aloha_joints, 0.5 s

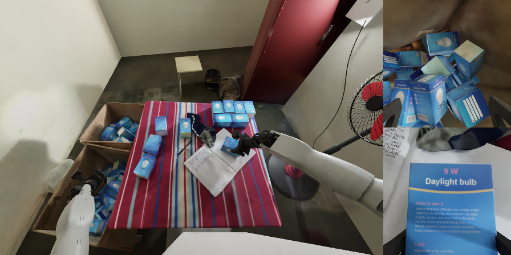R joints -30 -52 63 90 -28 -26 30, 532 -185 59, 24 51 -83, 91 -42 0, 67. L joints -22 21 22 -84 62 31 -24, 365 610 -40, 47 30 -83, 76 -62 20, 89. Torso joints -161. Base. Head 0 57. Camera 160 62 830, 55 0 -84, 0 -100 0
[-0.382, 0.361, 0.383, -1.471, 1.077, 0.536, -0.426, 0.99, -0.523, -0.912, 1.106, 1.564, -0.492, -0.462, 0.519, 0.74, -0.161, 0.000, 0.000, 0.000, 0.000, 0.995]

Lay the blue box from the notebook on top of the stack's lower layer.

[-0.528, 0.346, 0.467, -1.754, 1.039, 0.481, -0.374, 1.00, -0.591, -0.971, 1.062, 1.658, -0.531, -0.560, 0.586, 0.71, -0.161, 0.000, 0.000, 0.000, 0.000, 0.997]
